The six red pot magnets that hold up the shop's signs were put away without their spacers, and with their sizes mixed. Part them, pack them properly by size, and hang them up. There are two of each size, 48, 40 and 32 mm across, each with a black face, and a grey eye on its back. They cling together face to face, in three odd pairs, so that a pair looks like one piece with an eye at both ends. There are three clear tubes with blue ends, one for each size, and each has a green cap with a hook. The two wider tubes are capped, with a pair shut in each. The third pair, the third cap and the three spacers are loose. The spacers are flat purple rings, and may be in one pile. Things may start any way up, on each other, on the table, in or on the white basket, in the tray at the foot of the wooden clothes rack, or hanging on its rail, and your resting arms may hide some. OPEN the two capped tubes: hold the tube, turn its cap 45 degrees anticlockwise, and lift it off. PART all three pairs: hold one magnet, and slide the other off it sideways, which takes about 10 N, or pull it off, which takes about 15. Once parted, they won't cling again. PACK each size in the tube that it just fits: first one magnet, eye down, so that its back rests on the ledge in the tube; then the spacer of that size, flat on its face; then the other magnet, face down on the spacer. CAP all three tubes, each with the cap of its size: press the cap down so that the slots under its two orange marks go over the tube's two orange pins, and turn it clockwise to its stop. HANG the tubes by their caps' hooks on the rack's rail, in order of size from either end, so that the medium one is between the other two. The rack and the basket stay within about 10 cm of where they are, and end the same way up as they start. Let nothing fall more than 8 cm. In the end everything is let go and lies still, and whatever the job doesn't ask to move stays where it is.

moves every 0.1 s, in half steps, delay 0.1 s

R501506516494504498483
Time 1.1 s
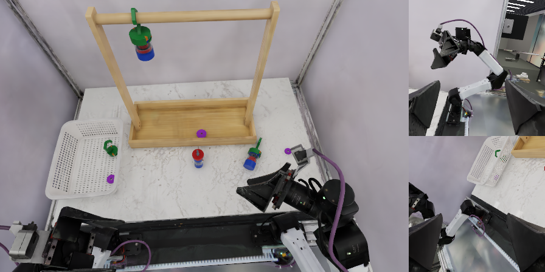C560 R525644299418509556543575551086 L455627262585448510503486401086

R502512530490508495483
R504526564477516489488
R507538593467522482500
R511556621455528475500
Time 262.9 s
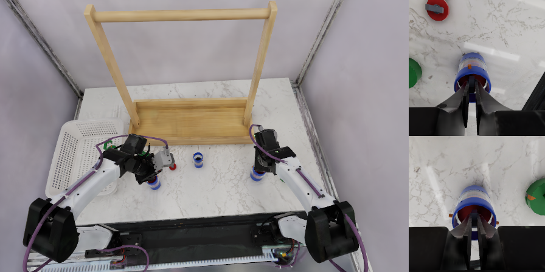C560 R555722341505590543599500489007 L449721331542590513532499405007

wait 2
R500500500498500500514 L498502500498500500514
R500500500498500500512 L498502500498500500509
R500500500498500500511 L498502500498500500508
L498504496
L498506494
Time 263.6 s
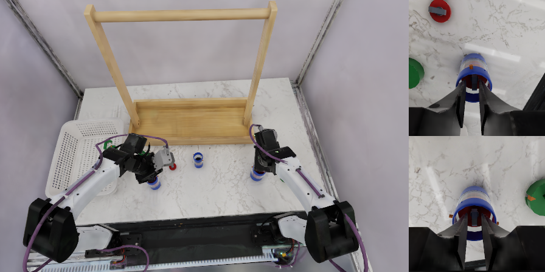C560 R555722342505590544599500489019 L450721331542590514532500405016

L498506494
L498506494
L498506494
L496506496
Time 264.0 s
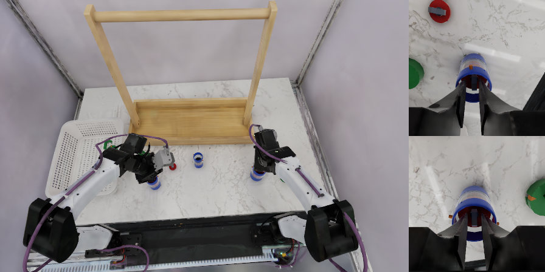C560 R555722342505590543599500489019 L450721331542590513531499405016

R500494496 L496502494
R500490492496498500500 L494498492496500502500
R502474492 L496482492496496502500
R502458496496494500500 L498468494496494502500
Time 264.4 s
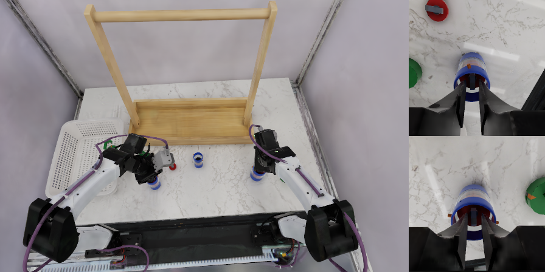C560 R555722341506591541599499489019 L449721330541590511531498405016

R506438508500482504531 L504450504498482502513
R511428519502472508531 L507440512500470502513
R526428532501458512523 L513446521502450502510
R531430544503446514500 L517454525502436504500
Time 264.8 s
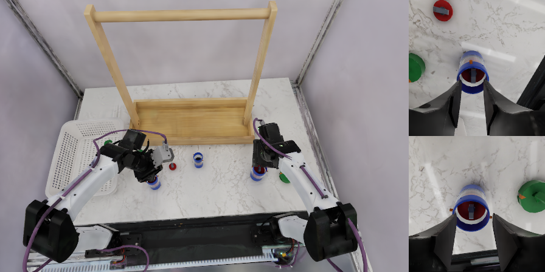C560 R558712344501590543600501495049 L451714332541590515540497408029

R541446558507436516500 L522466529502422504500
R544462569509428517500 L524470539506412502500
R554494575517428515500 L527480548508406502500
R557514583527428516500 L529492556510402503500
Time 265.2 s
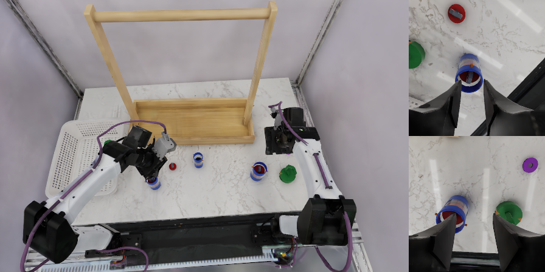C560 R569706355487589544599507516049 L455710334533591525567497425029

R562546578535432512500 L533510560510400501500
R565560582545438511500 L534522562512398501500
R564566570552444507500 L533534560512402499500
R561578552552450505500 L533538560514406499500
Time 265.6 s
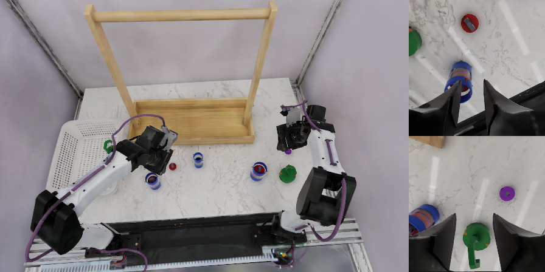C560 R583716364473583548592509538049 L460715339517593533591498458029

R548572531544458505500 L531538558516414499500
R539560524542464504500 L529534554516420501500
R521538517534472506500 L527526550518434501500
R510526509526478506500 L521520545518444501500
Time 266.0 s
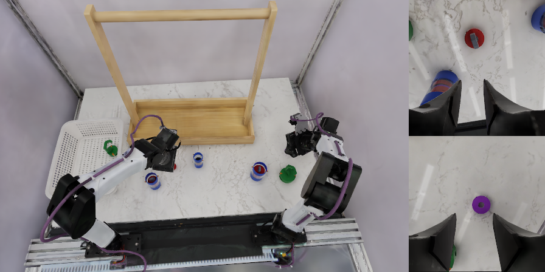C560 R593728366466576555587504549049 L464723343503594535599500490029

R494512506520484507500 L516510539518458501500
R484504505516486507500 L512504535516468501500
R480502503512490509500 L510496531516478503500
R480502501508490508500 L506492526516484503500
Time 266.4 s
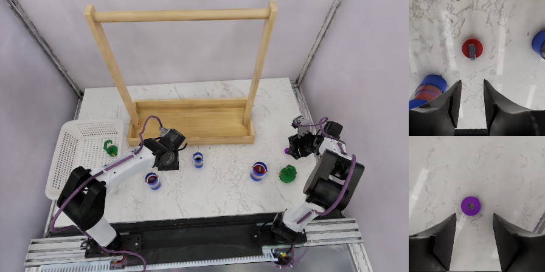C560 R595730367465574558585500552049 L465726345498593535600501504029

R480502497507492510500 L505492524516490503500
R478504497505492510500 L501492522514492503500
R480504497505494510500 L501492522514492503500
R486500497504496506500 L501492520514492505500
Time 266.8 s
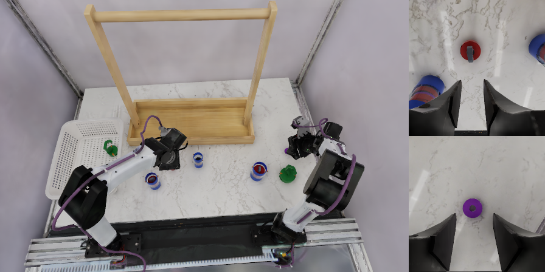C560 R593730366461572558584501554049 L466726345497593536600500506029

R494498500 L501492518514492505500
L501494514510496503500
L499496512506496502500
L498498508
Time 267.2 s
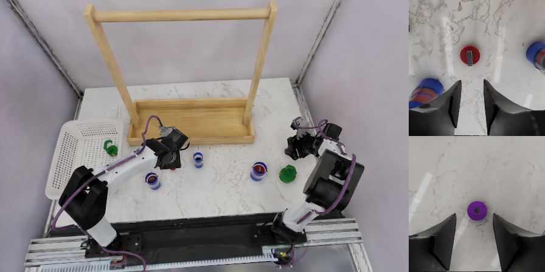C560 R592730366459570559583502555049 L466725347495591541600502509029

L498500504
hold
L498502498
L498502496
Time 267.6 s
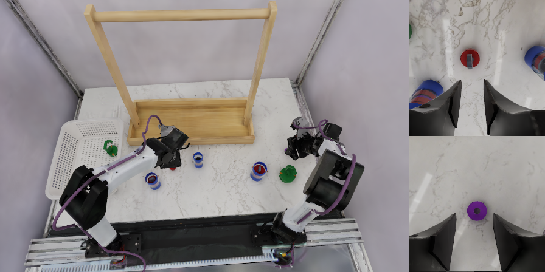C560 R592730366459570559583502555049 L466725348494591542600502510029

L498502496
L498502496
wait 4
R498504502 L498504502
R496508506 L498508506500500498500
R493518510 L495516510
R493528514 L499524514
R495536514 L497536516
R493540512 L493546516
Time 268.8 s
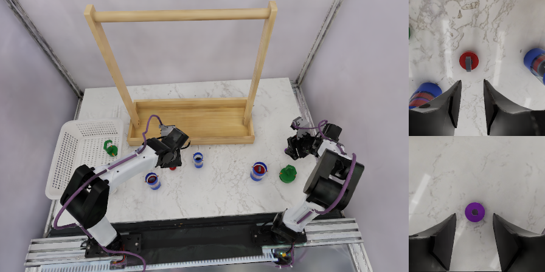C560 R593732367460569560584501555049 L467726350494590543599501510029

R493534510 L491546512498500500500
R494526508 L492544508
R496518508 L492536506
R494516506 L492530504
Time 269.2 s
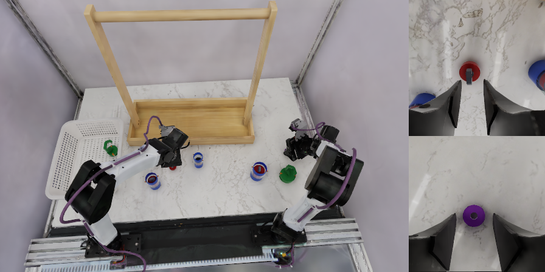C560 R592735368460569560584501555049 L466731352493590542599501512029

R494514506 L492526500
R492514504 L494522498
R492512502 L494520494496504500500
R492512502 L494518494496504502500
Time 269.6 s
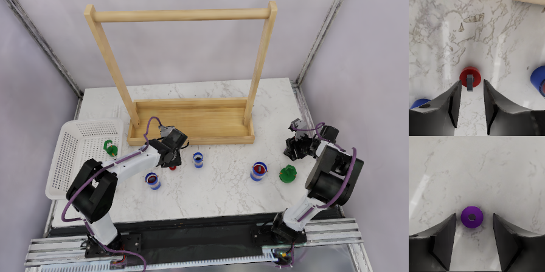C560 R593736369460569560584501555049 L465733353494590543599501513029

R492512502 L494516494494504502500
R492512500 L494514492494504500500
R496508500 L494512494496504500500
L496510494
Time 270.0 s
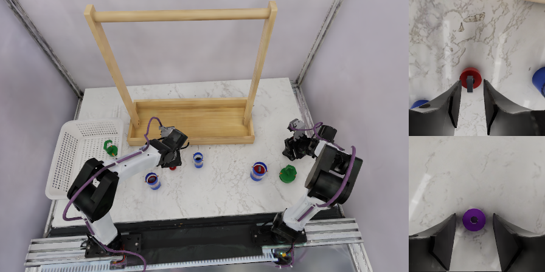C560 R592737369460570559584501555049 L465734353494591542599501512029

L498508494
L500504496
hold
R500502498498498500460 L500498500500500500471
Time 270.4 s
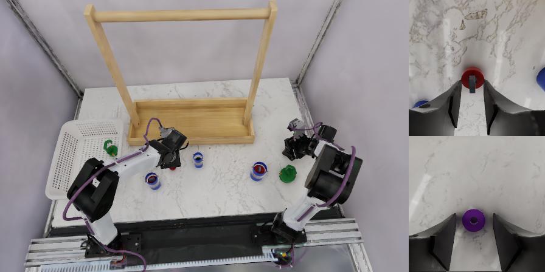C560 R592737369460570559584501555049 L465735352494591541599502511029

R500502498498498500460 L500498500500500500471
R498502498498498500461 L500498500500500500481
R498502496498498502471 L500498500500500500493
R498502496498498502471 L500498500500500500493
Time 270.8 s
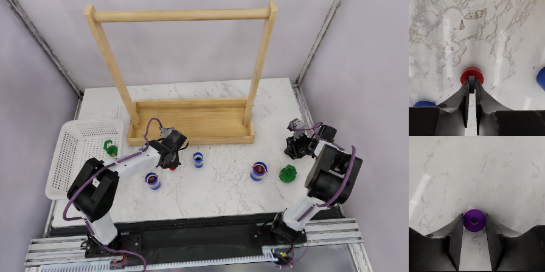C560 R592737369461570560584501554030 L465735352494591541599502511007

R498502496498498502471 L500498500500500500493
R498502496
R498502496
hold
hold
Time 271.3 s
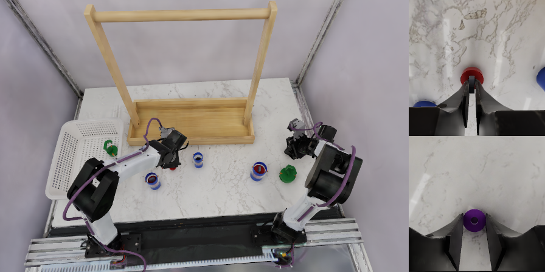C560 R592737369460570559583501555030 L465735352494591541599502511007

hold
hold
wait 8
R496492494496500502490 L504492494496502496493
R494484492 L509484488490504491493
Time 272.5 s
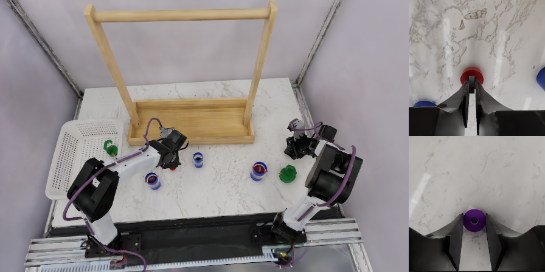C560 R592737369460570559583501556030 L465735352494591541599502510007

R480462493494500502490 L525468483480508473493
R470440494496498500490 L539450480471512456493
R438414498498494498490 L549436487467514440493
R415390509504488494490 L554424493468514430493
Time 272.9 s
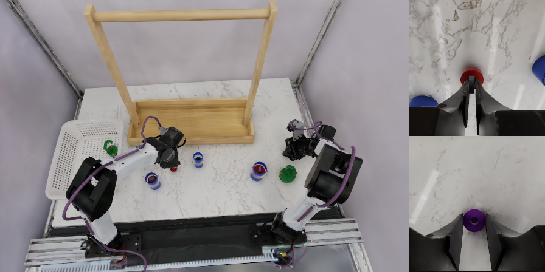C560 R586736364454573551582512556030 L467733350508595529599489509007

R393376518515484489490 L546432499475512440493
R381376519521482487490 L538442502485510453493
R371388506521482489490 L532456498492508469493
R368400492521482491490 L524470495497506482493
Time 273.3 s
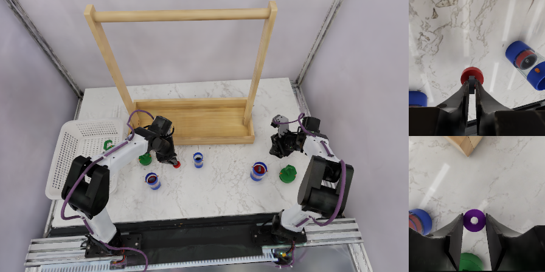C560 R566722363449573545573510567030 L470727351529594519594468511007

R367416482518484493490 L520476495499506488493
R365430476518484495490 L516478501502504492493
R359448476518484497490 L514478503502504492493
R355460481520484499490 L514478505504504492493
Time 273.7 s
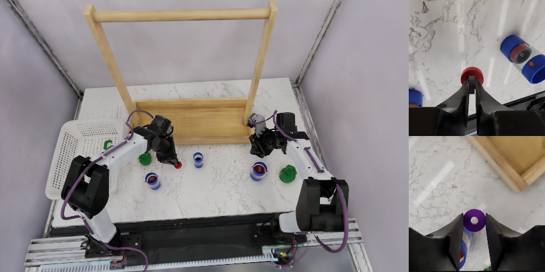C560 R542714356443573537562508578030 L471726350532593517594466510007

R356470490522486501490 L512480505504502494493
R356470502526486502490 L510484503
R365468510528488506490 L506488502
R371470516526490508490 L502490504
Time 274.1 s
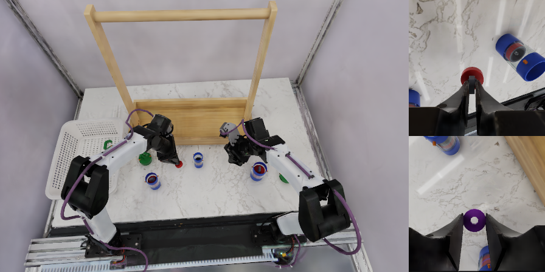C560 R520716347440576526548509587030 L472724351534593517593464509007

R388468525526492508490 L502492502
R398458532527494510490
R415444543531498514490
R429436550533500516490
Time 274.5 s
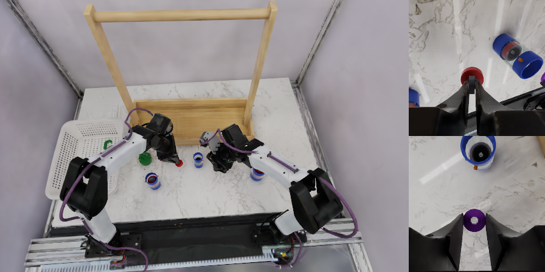C560 R507720342441578518541510591030 L472723351534592518593464509007

R449436553531502518490
R459438554529504518490
R465438552529504518490
R467438550529504516490
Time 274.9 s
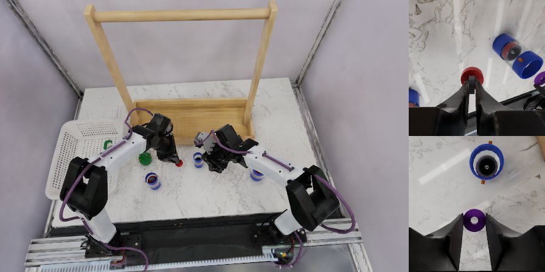C560 R505720343440578518540510591030 L472723351534592518593464509007

R467438550529504516490
R467438550529504516490
R469442546527504516490
R476454535523502513490
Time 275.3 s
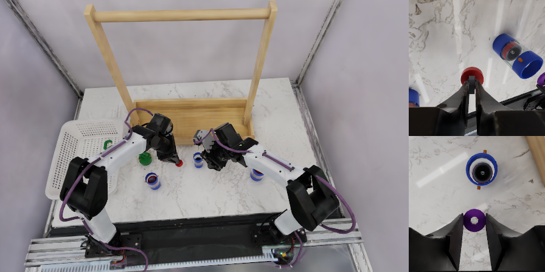C560 R503717346439576523541506591030 L472723351534592518593464509007

R483464523517502511490
R489472515512500509490
R494482508508500506490
R498494504
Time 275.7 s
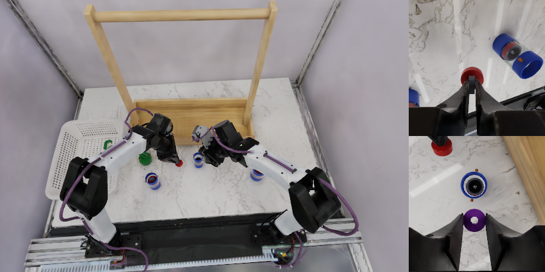C560 R501713349436571529542501591030 L472723351534592518593464509007

hold
R502506496
R504506496
R504506494
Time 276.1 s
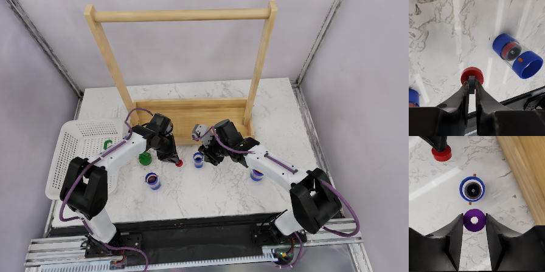C560 R500712350435570530542500591030 L472723351534592518593464509007

R502506494
R502506496
R502506496
R502506496
R502506496
R496506500
R488506503
R469508510498502498490
R449510519
R440514525
R442516529
R462518526502502500490
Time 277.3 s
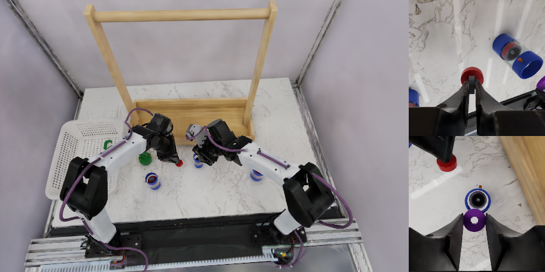C560 R493714350435571527541502591030 L472723351534592518593464509007

R475516523
R485512519
R487510515
R489510513
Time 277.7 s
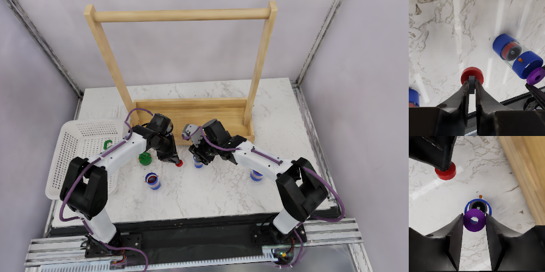C560 R491715352435571528541502591030 L472723351534592519593464509007

R491512512
R494514508
R496514508
R496514508
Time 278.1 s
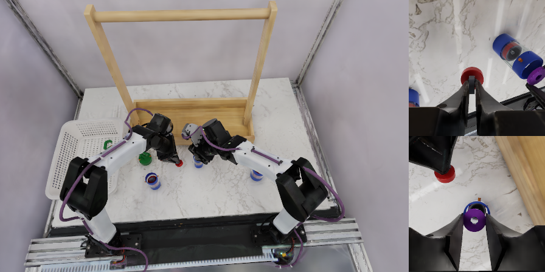C560 R491715353434570528541501591030 L472723351534592519593464509007

R496512506
R498508504
hold
hold
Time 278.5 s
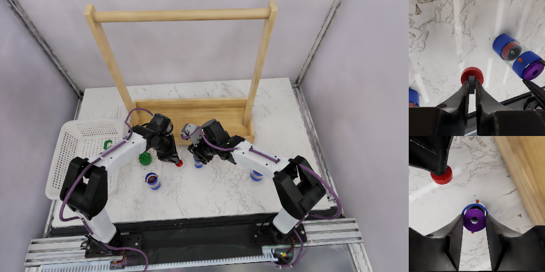C560 R490717353435570529541501591030 L472723351534592519593464509007

hold
hold
R500500500498500498517
R500500500498500498517
R500500500498500498516
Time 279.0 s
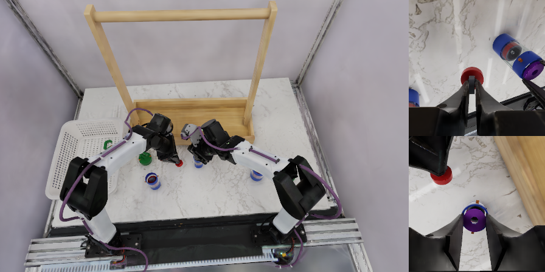C560 R490717353435570529541500591044 L472723351534592519593464509007

hold
R500496498
R500494500
R500494500
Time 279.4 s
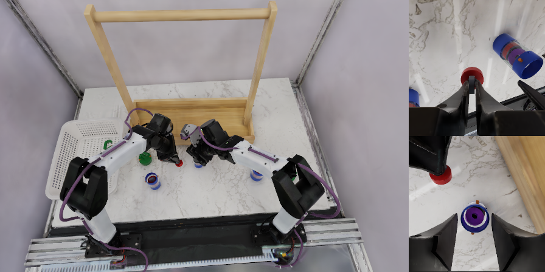C560 R490717353436571529541501591045 L472723351534592519593464509007

hold
hold
hold
hold
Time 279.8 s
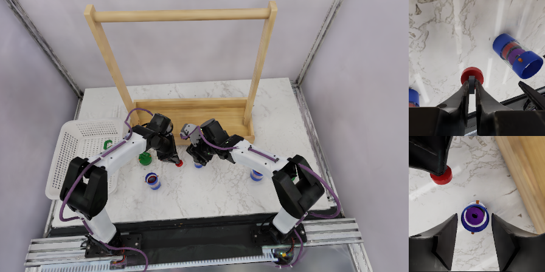C560 R490717353436572528541501591045 L472723351534592519593464509007

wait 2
R500500500502500502510
R498504502502500502510
R500512504502500502508
R502522504
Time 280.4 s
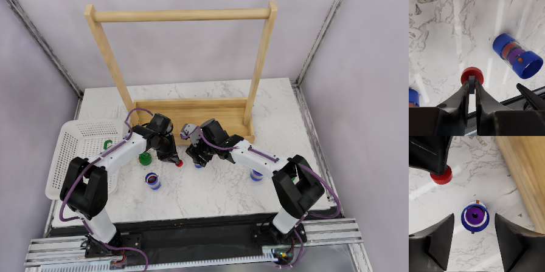C560 R490717353436572528541501591055 L472723351534592519593464509007

R502532504
R504546500
R508558496
R510564493
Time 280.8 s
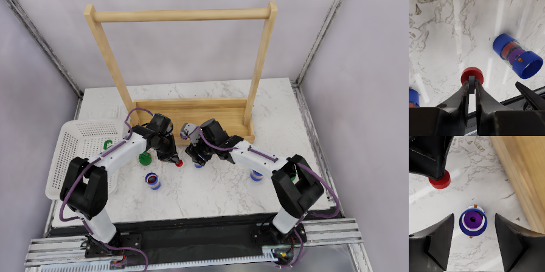C560 R490718354435570530541500591055 L472723351534592519593464509007

R510556493
R510546495
R510534495498500498460
R508528496498500498460
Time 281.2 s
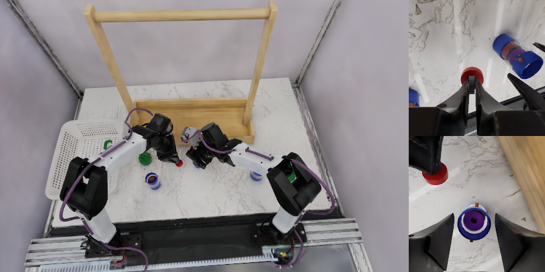C560 R490723354435570529542500591045 L472723351534592519593464509007

R510526495498500498460
R510526495498500498461
R510526495498500498461
R510526495498500498460
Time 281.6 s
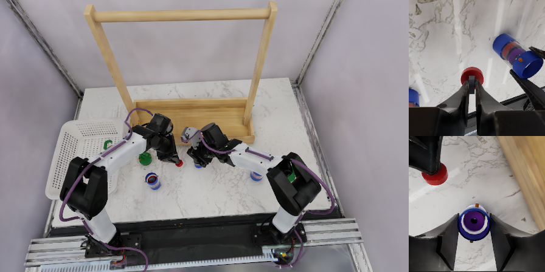C560 R490723354435570530542500591040 L472723351534592519593464509007

R510526495
R510526493
R513526491494500496490
R513526489492502494490
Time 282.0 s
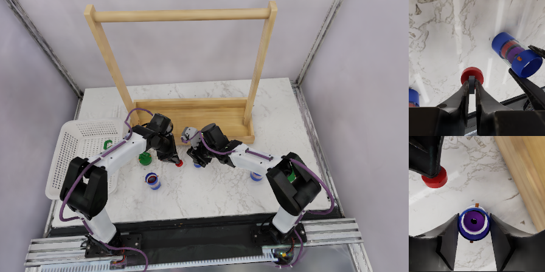C560 R489723354434568531541499591040 L472723351534592519593464509007

R515526489492502494490
R515526489492500494490
R515526491492502494490
R515526489492500492490
R513526487492500492490
R515526489492500492490
R515526489492500494490
R513524489492500494490
R513524487492500494490
R511524487492500492490
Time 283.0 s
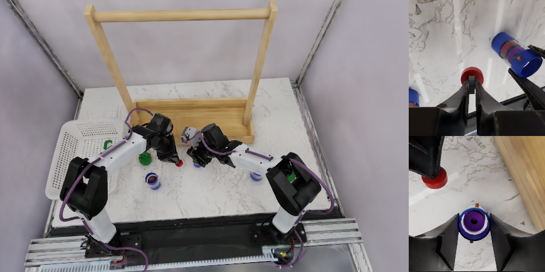C560 R489723355433568531541499591040 L472723351534592519593464509007

R513524487492500492490
R515524483490500491490
R519522481489500489490
R525520475483500485490
R532518470475500481490
R546514463463498474490
R557512455452498467490
R567510454444498463490
R573508452440498460490
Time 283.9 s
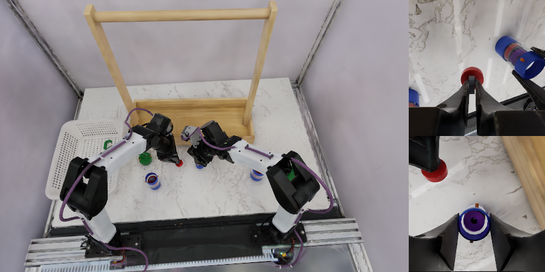C560 R492722354439576522542507591040 L472723351534592519593464509007

R573506452440498460490
R571502452442498463490
R569500452446498465490
R565496452448498467490
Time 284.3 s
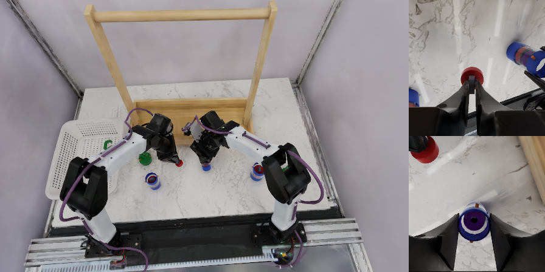C560 R498723353450587505544520588040 L472723351534592519593464509007

R561494453452496469490
R557492457456496471490
R550490461461496476490
R546488467465498478490
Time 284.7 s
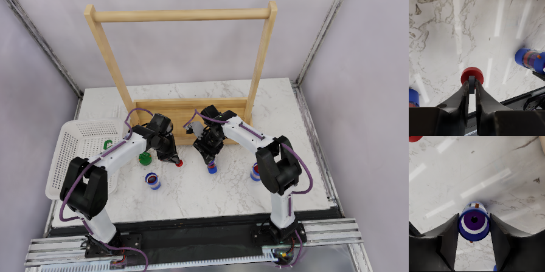C560 R503724351459591490546530583040 L472723351534592519593464509007

R538486472473498482490
R527484482481498487490
R521482485488498491490
R517480489492498494490
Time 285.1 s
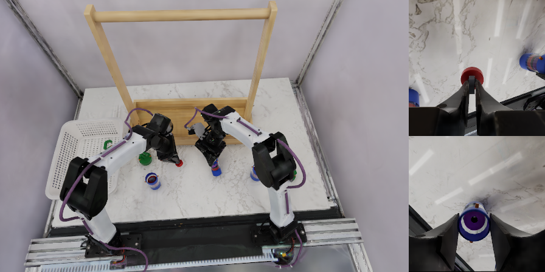C560 R506724349465592481549535580040 L472723351534592519593464509007

R512480493494498496490
R510480497
R508478498
R506478500
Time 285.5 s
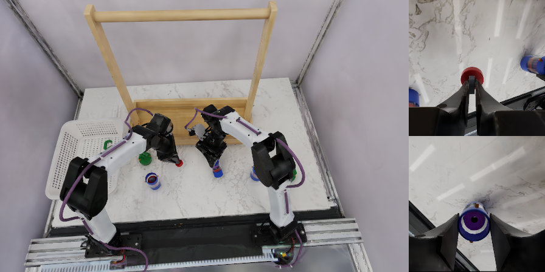C560 R507725348467592479549536579040 L472723351534592519593464509007

R504478502
R500478504
R496482506
R496488506
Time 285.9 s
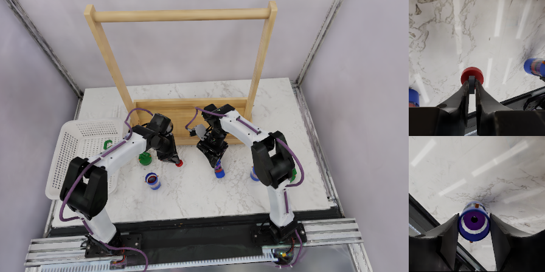C560 R508723348468592477549537579040 L472723351534592519593464509007

R496490506
R496492504
R496492502
R496494502
R498494502
R498494500
R498494500
R498494500
R498494500
R498494500
R498494498
R498494500
R498496498
